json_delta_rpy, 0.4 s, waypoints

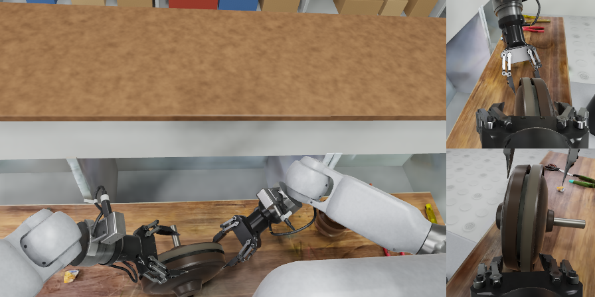R 294 105 107, -32 64 -70, 89 45 0, 58. L 275 195 197, 13 -73 -67, -98 -18 0, 84. Camera -9 203 996, 57 -12 -81, -8 -99 10

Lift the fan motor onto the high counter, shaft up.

{"right": {"grip": 0.20}, "left": {"position": {"x": -8.6, "y": 40.6, "z": 0.6}, "rotation": {"roll": 0.6, "pitch": -0.1, "yaw": -2.1}}}
